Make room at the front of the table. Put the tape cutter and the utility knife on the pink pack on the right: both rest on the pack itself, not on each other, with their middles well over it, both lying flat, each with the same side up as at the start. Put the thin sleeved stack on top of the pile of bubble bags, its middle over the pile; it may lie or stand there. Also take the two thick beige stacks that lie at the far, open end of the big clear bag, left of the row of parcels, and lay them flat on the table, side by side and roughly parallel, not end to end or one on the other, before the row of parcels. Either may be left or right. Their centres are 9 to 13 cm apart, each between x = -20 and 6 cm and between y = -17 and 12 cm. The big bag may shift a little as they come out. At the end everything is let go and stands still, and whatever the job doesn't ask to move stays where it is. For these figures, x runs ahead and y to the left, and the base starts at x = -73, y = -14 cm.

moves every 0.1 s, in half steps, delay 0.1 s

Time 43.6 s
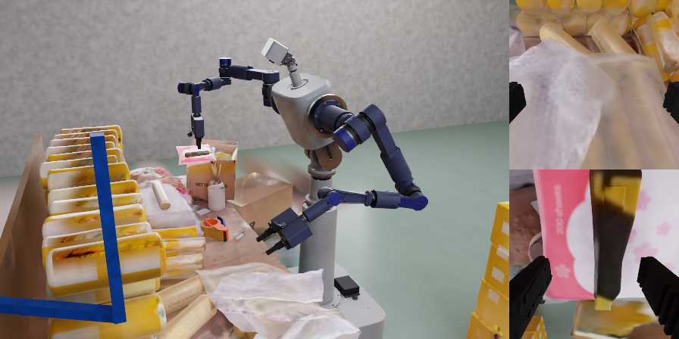C520 R430667792501600501467499594053e456592872 L506689582417547471466498594082e649667632 E489560

R533498394500438500500
R537506382500432500500
R539510379500428500500
R541522379500432500500
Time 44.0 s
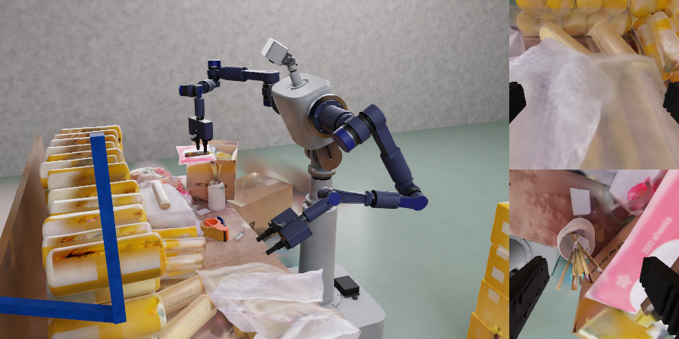C520 R438667768500600501424500566053e442594854 L506689582417547471466498594082e649667632 E489560

R541532381500436500500
R544546390500446500500
R545556394500454500500
R544566400500456498500
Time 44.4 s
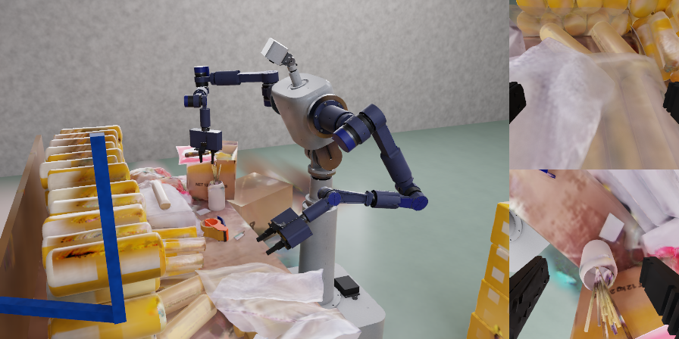C520 R446676744500600501404500528053e431600829 L506689582417547471466498594082e649667632 E489560

R544572402500458498500
R546574404500460500500
R546574404500460500500
R543576410500458500500
